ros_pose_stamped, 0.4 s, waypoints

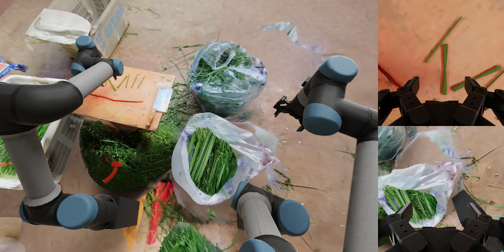R 329 -386 704, -2 -1 -100, -65 -76 2, 85. L 707 481 438, 0 1 -100, 59 -81 -1, 73. Camera -1 -30 1369, 42 2 -91, 3 -100 -1
right_pose: {position: {x: 0.3285, y: -0.3855, z: 0.7039}, orientation: {x: 0.938, y: -0.346, z: -0.006, w: 0.006}}
right_gripper: {position: 0.0850}
left_pose: {position: {x: 0.7073, y: 0.4812, z: 0.4376}, orientation: {x: -0.950, y: -0.312, z: -0.002, w: 0.003}}
left_gripper: {position: 0.0725}

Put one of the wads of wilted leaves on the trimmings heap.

right_pose: {position: {x: 0.3284, y: -0.3855, z: 0.7037}, orientation: {x: 0.938, y: -0.346, z: -0.007, w: 0.006}}
left_pose: {position: {x: 0.7098, y: 0.4759, z: 0.4029}, orientation: {x: -0.953, y: -0.303, z: 0.001, w: 0.000}}
left_gripper: {position: 0.0263}
